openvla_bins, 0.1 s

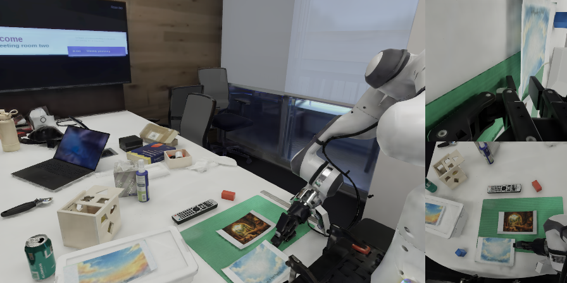R 218 348 926, -68 66 -32, -39 -70 -60, 22. Camera 662, 2 -94 -34

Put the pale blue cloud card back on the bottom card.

127 128 127 128 128 128 65
